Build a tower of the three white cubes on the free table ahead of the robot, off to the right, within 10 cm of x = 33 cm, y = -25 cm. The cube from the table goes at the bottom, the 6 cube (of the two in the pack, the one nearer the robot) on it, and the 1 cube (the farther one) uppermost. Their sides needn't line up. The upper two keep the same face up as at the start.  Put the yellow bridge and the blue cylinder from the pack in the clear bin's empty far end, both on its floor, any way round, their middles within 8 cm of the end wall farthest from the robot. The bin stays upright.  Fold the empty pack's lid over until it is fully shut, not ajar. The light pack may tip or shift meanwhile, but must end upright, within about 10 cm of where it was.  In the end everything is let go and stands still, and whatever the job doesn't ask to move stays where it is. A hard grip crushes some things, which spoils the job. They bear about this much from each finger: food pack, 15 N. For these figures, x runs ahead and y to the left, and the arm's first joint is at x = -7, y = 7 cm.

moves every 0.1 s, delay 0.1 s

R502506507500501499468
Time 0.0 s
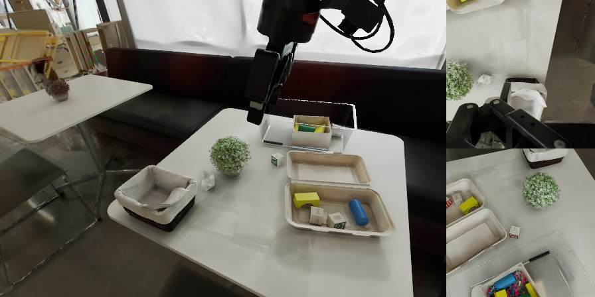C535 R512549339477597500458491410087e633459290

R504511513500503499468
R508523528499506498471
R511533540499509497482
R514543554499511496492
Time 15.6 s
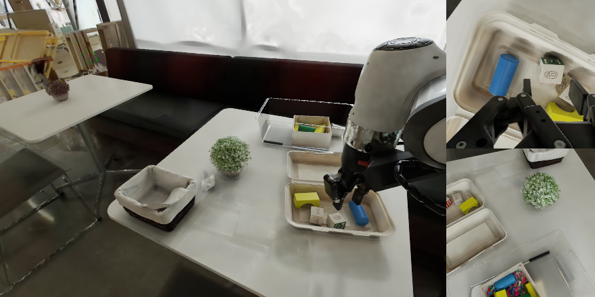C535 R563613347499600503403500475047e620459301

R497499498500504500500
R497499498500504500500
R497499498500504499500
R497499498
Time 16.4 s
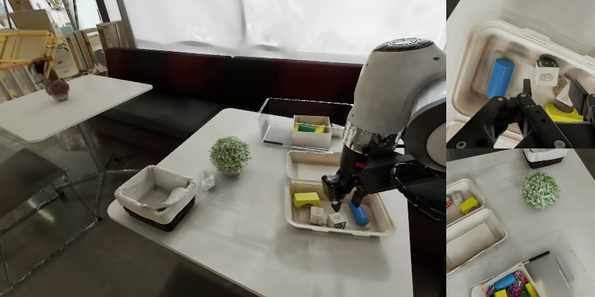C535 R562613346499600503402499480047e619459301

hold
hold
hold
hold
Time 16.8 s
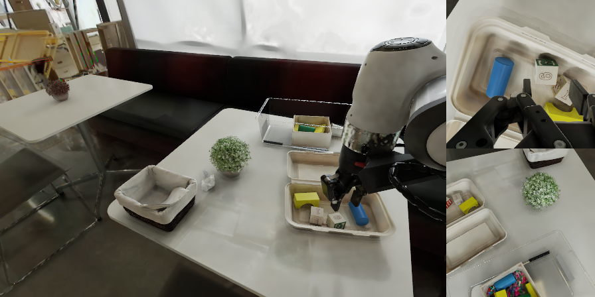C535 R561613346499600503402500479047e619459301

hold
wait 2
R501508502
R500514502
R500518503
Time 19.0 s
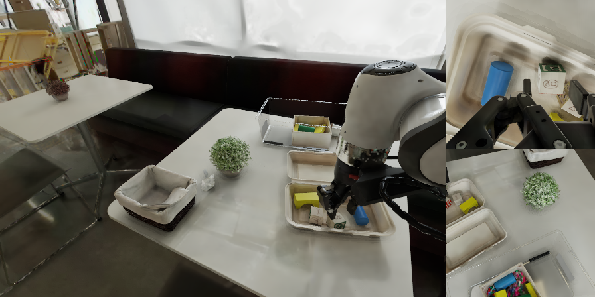C535 R561621347500600503402501480047e610461310

hold
hold
hold
hold
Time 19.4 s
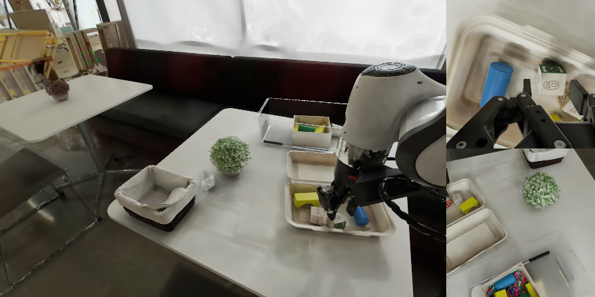C535 R561622347499600502402500480047e609462311

hold
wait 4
R501503500
R501507501
R500510501
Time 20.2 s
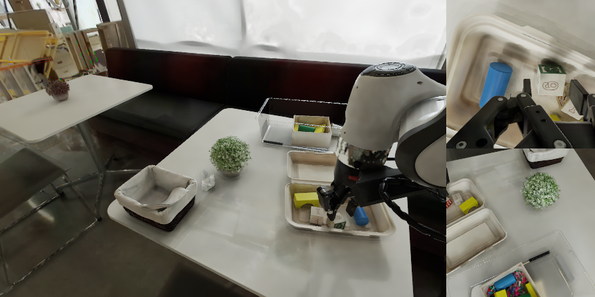C535 R561622347499600502402500479047e609462311

R501511500
R501513500
R501514501
R501515502
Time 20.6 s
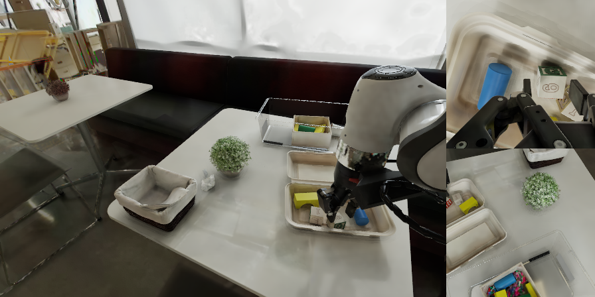C535 R561624347499600502403499478047e608462313

R500515502
R499513502
R497510501
R496508501
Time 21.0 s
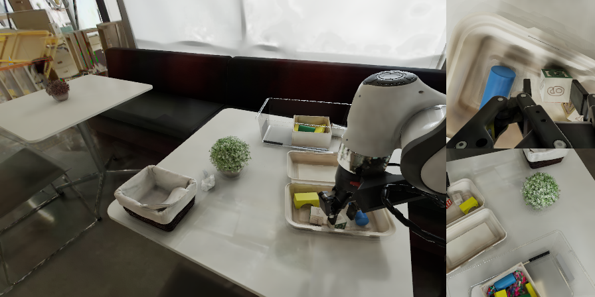C535 R562626347499600502403499478047e606463315

R496506501
R496505501
R496505501
R497504501
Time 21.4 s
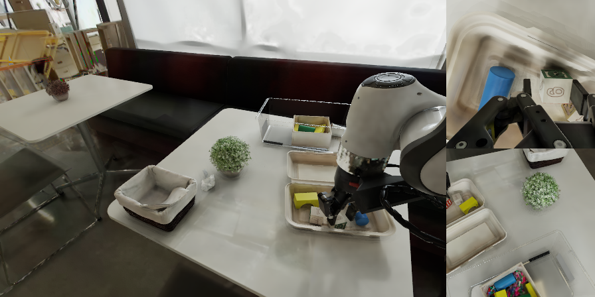C535 R562627347499600502403499478047e605464316

R498504500
R499502500
hold
hold
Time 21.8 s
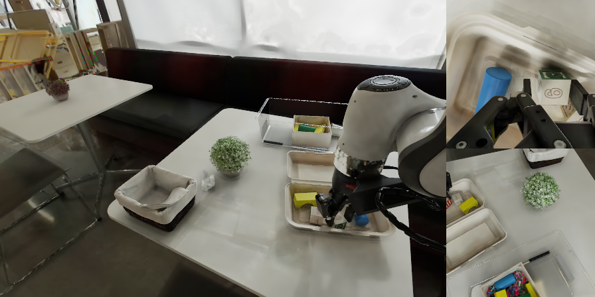C535 R561628348499600502402500479047e603465317

hold
R500499500501500500460
R500499500501500500460
R500499500500500500460
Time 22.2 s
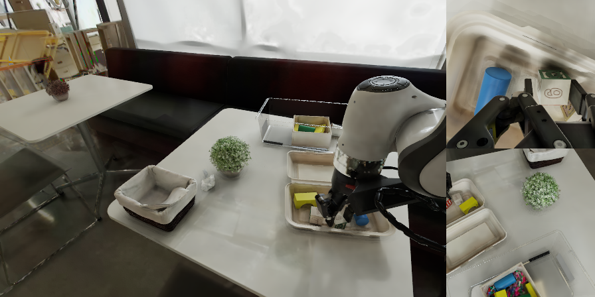C535 R561628348499600503402500479039e603465317

R500499499500500500466
R501499499500500500470
R501499499500500500470
R501499499500500500470
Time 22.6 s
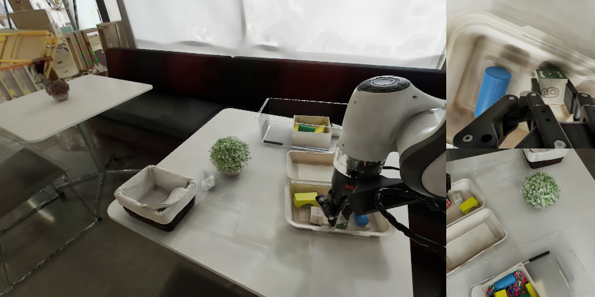C535 R561628348499600503402500479030e603464317

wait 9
R501490499
R500481499
R506465506
R513451514
R530454533
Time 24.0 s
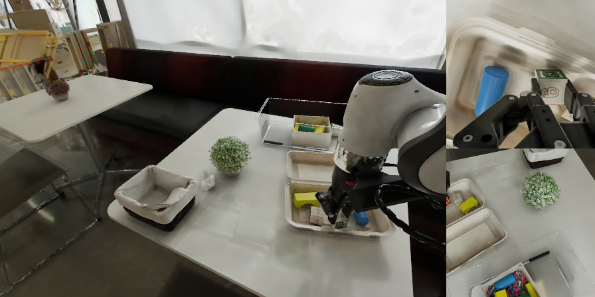C535 R561624348499600503402500481030e607463313

R543461548
R554474559
R558485565
R558492566
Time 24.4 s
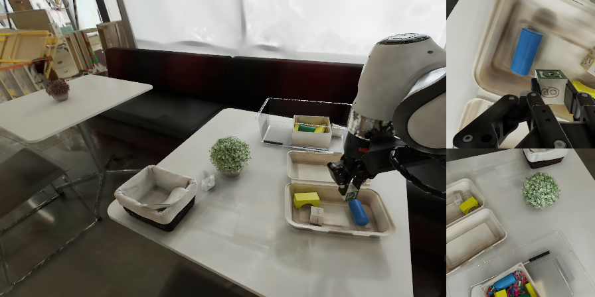C535 R571613361499600504402499481030e619459306

R555495568498498499490
R553495570498498499490
R552497572498498498490
R552499573498497498490
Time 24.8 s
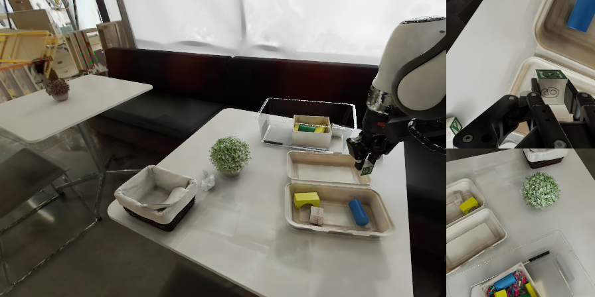C535 R588610379498600505402498481030e623459308

R553501574498497498490
R550503570497497498490
R548504566497498497490
R538505555497498497490
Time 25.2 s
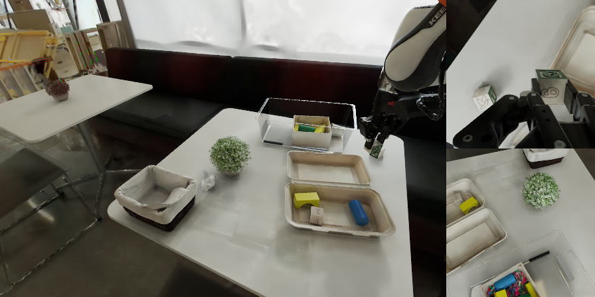C535 R602607398497600505402498481030e623461315

R531506545497497498490
R519507530497497498490
R512507519498497499490
R507507512498498499490
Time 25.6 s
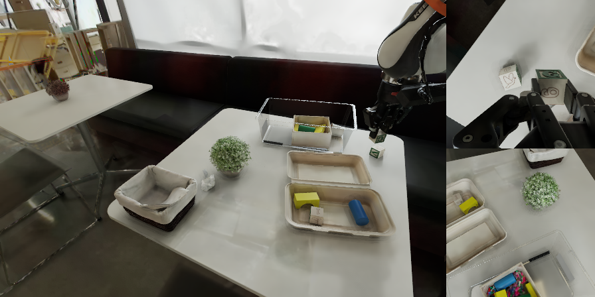C535 R610607409499600505402499481030e621462321

R505506508
R505505507
R505504507
R505504507
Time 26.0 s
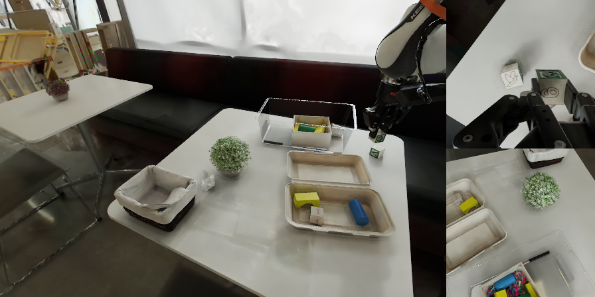C535 R610608410499600504402500480030e620463323

R504504505
R503503503
hold
hold
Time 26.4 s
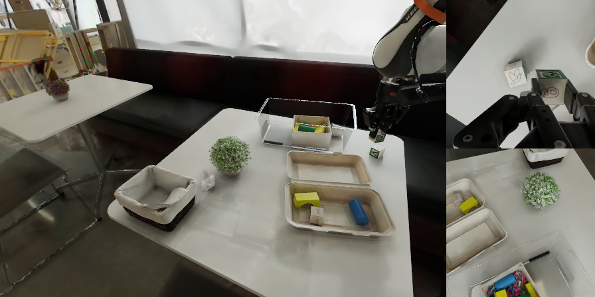C535 R612609412499600503402500479030e619464325

R499498499
R499498499
R499498499
R499498498
R499498498
R499498498
R499498498
R499498498
R505502503
R511506508
R519512513
R524516518
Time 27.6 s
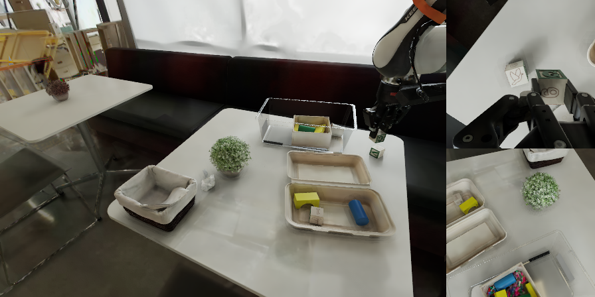C535 R613609412499600503402499479030e619464326

R521516517
R517520517
R512522515
R509523514
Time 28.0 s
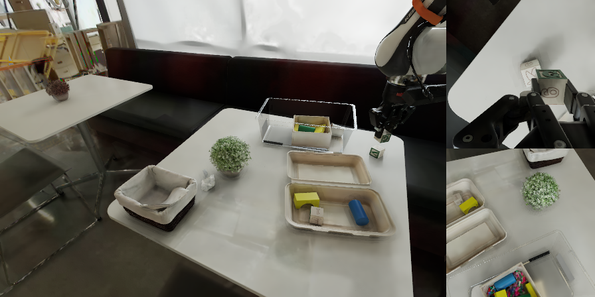C535 R618611415498600502402498480030e619466329

R507521513
R505520512
R503519511
R501518509
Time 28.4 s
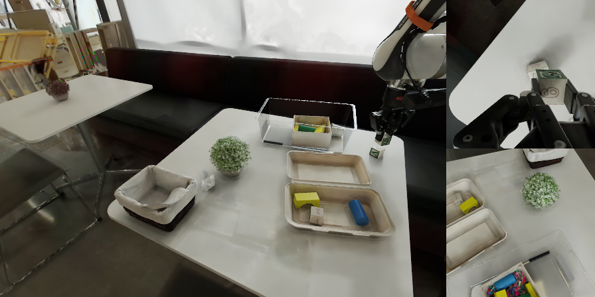C535 R620615416498600501402498480030e617468333

R501518509
R501518508
R501516508
R502514508
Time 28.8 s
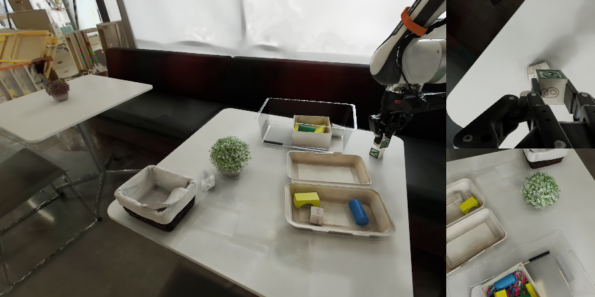C535 R620618416498600501402498480030e616469335

R502511509
R502509509
R501508508
R501508508
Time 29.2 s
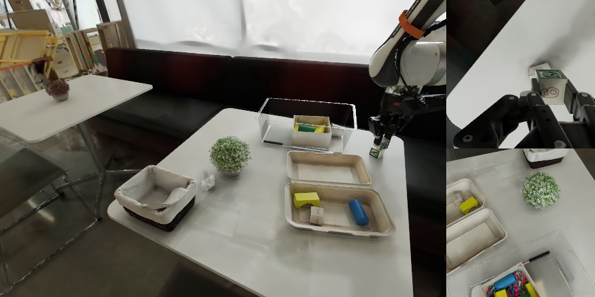C535 R620619416498600501402499480030e616470336

R501508506
R501506504
R501504502
R500501501
